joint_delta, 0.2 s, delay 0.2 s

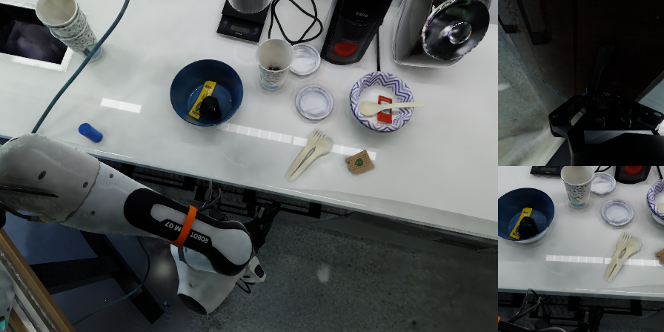R joints 9 68 -45 -98 138 123 -55, 686 -308 -118, 81 10 -58, 49 41 77, 14. Camera 575 -324 732, 16 18 -97, 74 -67 0

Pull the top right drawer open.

R449494465427476404471486
